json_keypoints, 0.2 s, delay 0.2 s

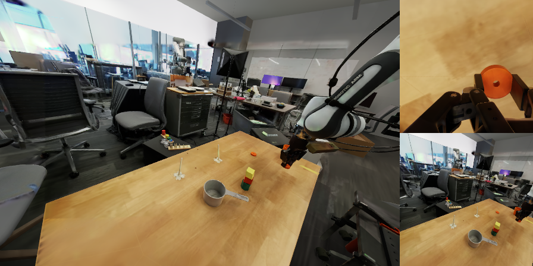R 464 -144 79, 2 -1 -100, 42 91 0, 36. Camera 385 557 452, 66 -61 -44, -63 -77 12
{"arm": {"points": [461.6, -142.4, 198.8, 452.7, -169.3, 78.8, 476.0, -118.3, 78.8]}}

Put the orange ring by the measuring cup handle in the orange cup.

{"arm": {"points": [491.6, -288.3, 240.3, 485.4, -296.8, 120.3, 496.2, -279.9, 120.2]}}
